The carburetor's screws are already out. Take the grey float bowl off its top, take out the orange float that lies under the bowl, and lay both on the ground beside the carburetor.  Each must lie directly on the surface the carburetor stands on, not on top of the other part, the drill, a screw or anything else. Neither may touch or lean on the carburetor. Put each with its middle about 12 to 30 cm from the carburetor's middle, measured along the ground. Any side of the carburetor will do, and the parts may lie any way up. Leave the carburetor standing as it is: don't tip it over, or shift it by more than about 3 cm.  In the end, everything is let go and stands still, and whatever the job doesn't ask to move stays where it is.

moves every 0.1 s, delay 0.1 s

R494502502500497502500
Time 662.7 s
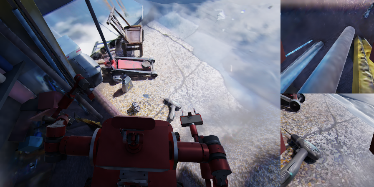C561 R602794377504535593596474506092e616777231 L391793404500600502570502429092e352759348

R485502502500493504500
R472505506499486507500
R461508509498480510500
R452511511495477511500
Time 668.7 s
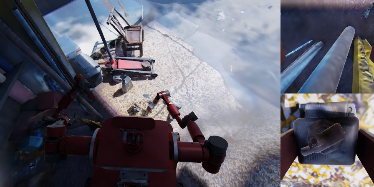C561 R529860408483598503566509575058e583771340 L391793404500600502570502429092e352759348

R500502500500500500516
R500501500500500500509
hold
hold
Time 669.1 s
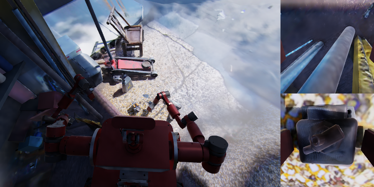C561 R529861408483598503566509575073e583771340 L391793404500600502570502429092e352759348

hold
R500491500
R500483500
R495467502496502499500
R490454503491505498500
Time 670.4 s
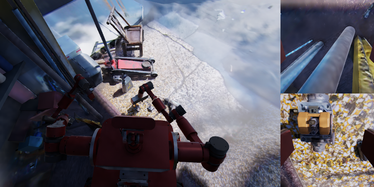C561 R493830408489599507587506549073e556757346 L391793404500600502570502429092e352759348

R489502498503501500500
R498501499
hold
hold
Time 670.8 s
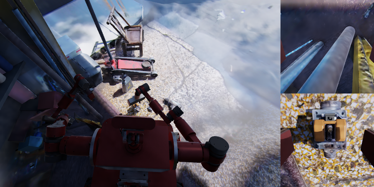C561 R489831408490599511588504547073e552757344 L391793404500600502570502429092e352759348

hold
R500508502
R501516503
R500521503
R499523503501499500500
R499517502
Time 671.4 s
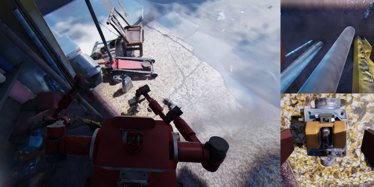C561 R489838409490599511588504547073e551756344 L391793404500600502570502429092e352759348

R499511500
R499505500500500500460
R499501500500500500460
R499500500500500500460
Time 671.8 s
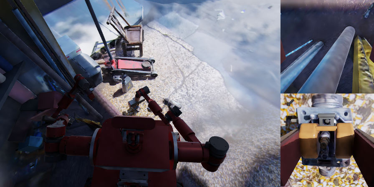C561 R489842409490599512588503548048e549756343 L391793404500600502570502429092e352759348

R500500500500500500460
R500500500500500500460
R500500500500500500460
R500493500
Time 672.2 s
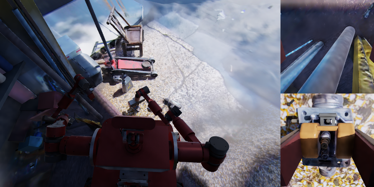C561 R489843409490599512588503548046e549756343 L391793404500600502570502429092e352759348

R500487500
R502478501
R503472502499500500490
R520477509497501500490
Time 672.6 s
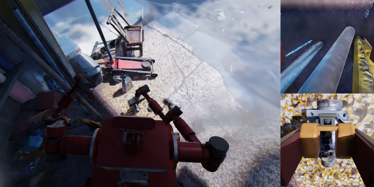C561 R489836409490599511587503549046e552756344 L391793404500600502570502429092e352759348

R536484517496501500490
R550496522496502500490
R557505523497503500490e529507507
R560514522498503500490e529510503
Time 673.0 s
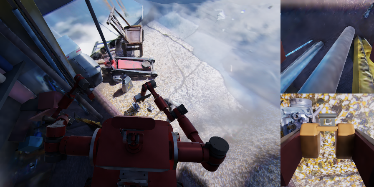C561 R505830415490599507588506547046e562756349 L391793404500600502570502429092e352759348

R559520520499503500490
R557527518500503499490
R555531517502503499490
R548537514503502500490
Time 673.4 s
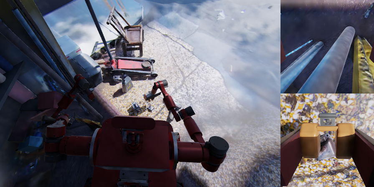C561 R529839423491599507590505544046e574760349 L391793404500600502570502429092e352759348

R542541511504502500490
R527536506504502500490
R516530503503501500490
R507520502
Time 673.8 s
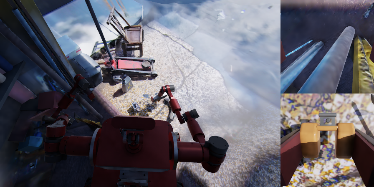C561 R544854427491599513591503541046e581764346 L391793404500600502570502429092e352759348

R502513501
R500507500500500500527
R500502500500500500527
R500500500500500500518
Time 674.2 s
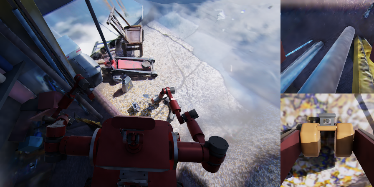C561 R545860426491599513591503541063e580765346 L391793404500600502570502429092e352759348

hold
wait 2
R500493500
R500487500
R501474500
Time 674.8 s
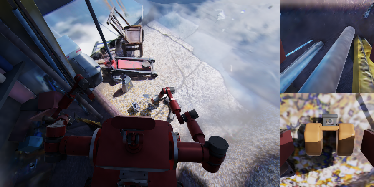C561 R545858426490599513591503542072e581765346 L391793404500600502570502429092e352759348

R502464499
R503461498
R503460497
R502471498
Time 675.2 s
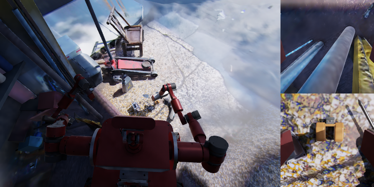C561 R545843426490599513591503542072e585766345 L391793404500600502570502429092e352759348

R502481499
R501491499
R500498500
hold
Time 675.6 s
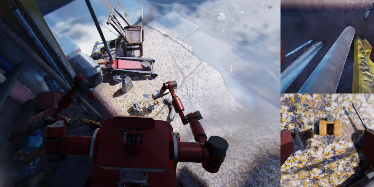C561 R545836425490599513591503542072e588766345 L391793404500600502570502429092e352759348

hold
hold
hold
hold
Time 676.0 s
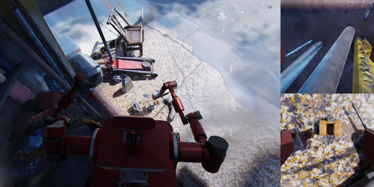C561 R545836425490599513591503542072e588766345 L391793404500600502570502429092e352759348

hold
hold
hold
hold
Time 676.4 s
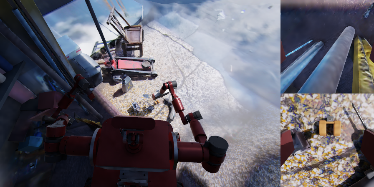C561 R545836425490599513591503542072e588766345 L391793404500600502570502429092e352759348

hold
hold
hold
hold
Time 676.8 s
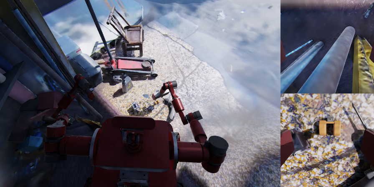C561 R545836425490599513591503542072e588766345 L391793404500600502570502429092e352759348

done
